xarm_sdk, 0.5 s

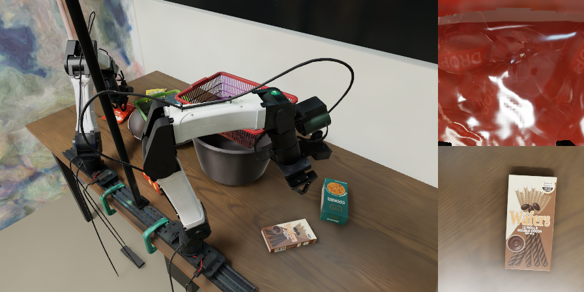R 231 -411 241, 30 -20 -93, -56 -83 0, 88. L 314 536 30, 14 3 -99, 22 -98 0, 43. Camera -283 -571 759, 60 48 -64, 63 -77 1
right.set_servo_cartesian([231.4, -411.3, 240.6, 179.7, -21.1, -33.7])
right.set_gripper_position(839)
left.set_servo_cartesian([314.4, 536.3, 29.6, 179.9, -8.0, 12.8])
left.set_gripper_position(411)

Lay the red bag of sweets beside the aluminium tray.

right.set_servo_cartesian([231.4, -411.3, 240.5, 179.7, -21.1, -33.6])
right.set_gripper_position(849)
left.set_servo_cartesian([318.9, 534.9, 36.4, 179.8, -9.1, 12.7])
left.set_gripper_position(664)
